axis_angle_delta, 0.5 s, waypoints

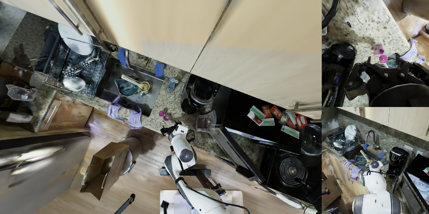R 690 279 122, 46 18 -87, -36 93 0, 88. Camera 689 336 1092, 12 0 -99, 0 -100 0

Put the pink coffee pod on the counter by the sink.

done
